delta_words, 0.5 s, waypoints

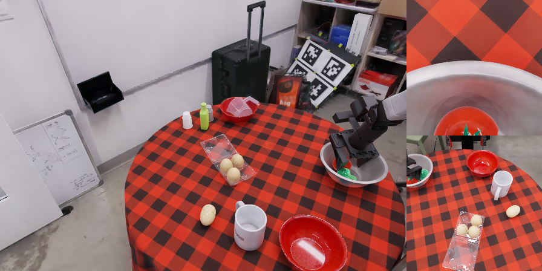R 457 662 631, -8 93 36, 98 1 19, 72. Camera 699, -3 63 78, 100 5 0

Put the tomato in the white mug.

R left 9 up 2 away 17 tipaway 3 tipleft 1 close 1
